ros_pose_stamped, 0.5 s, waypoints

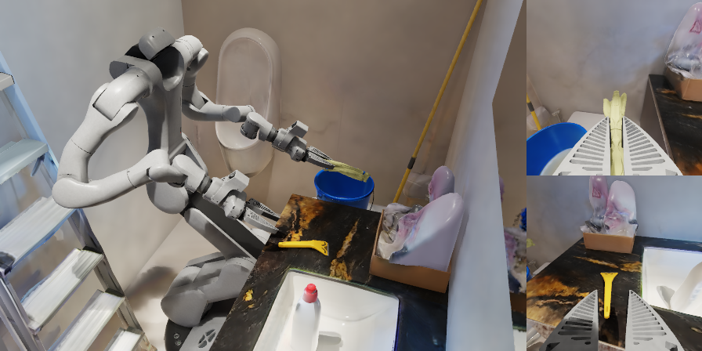R 447 -162 110, 82 20 -54, 24 -97 0, 49. L 531 264 91, 89 17 -43, 18 -98 0, 18. Camera 803 -1230 1063, -28 78 -56, 94 34 0
right_pose: {position: {x: 0.4472, y: -0.1617, z: 0.1100}, orientation: {x: -0.871, y: -0.106, z: -0.477, w: 0.059}}
right_gripper: {position: 0.0485}
left_pose: {position: {x: 0.5314, y: 0.2639, z: 0.0911}, orientation: {x: -0.841, y: -0.079, z: -0.533, w: 0.048}}
left_gripper: {position: 0.0184}

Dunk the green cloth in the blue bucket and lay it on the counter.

right_pose: {position: {x: 0.4472, y: -0.1617, z: 0.1099}, orientation: {x: -0.870, y: -0.106, z: -0.477, w: 0.058}}
right_gripper: {position: 0.0499}
left_pose: {position: {x: 0.5546, y: 0.0673, z: 0.0721}, orientation: {x: -0.821, y: 0.009, z: -0.572, w: -0.008}}
left_gripper: {position: 0.0147}
